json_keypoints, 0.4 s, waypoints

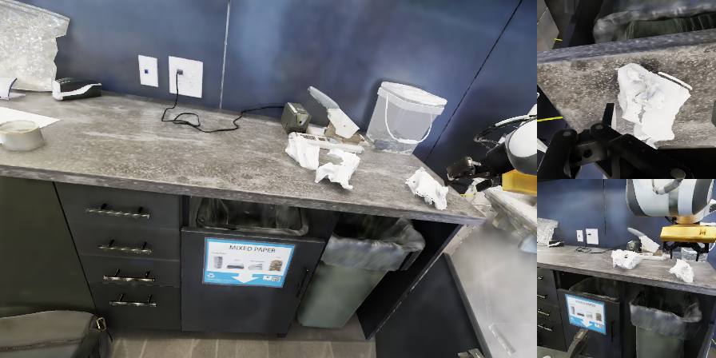R 562 -336 110, 47 -13 -87, 25 97 -1, 88. Camera 121 341 391, 81 -25 -53, -18 -97 18
{"arm": {"points": [506.3, -319.8, 214.8, 548.5, -388.1, 110.6, 575.8, -283.8, 109.0]}}

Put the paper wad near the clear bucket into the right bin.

{"arm": {"points": [545.6, -330.0, 155.6, 587.7, -399.0, 51.7, 617.9, -295.1, 51.3]}}
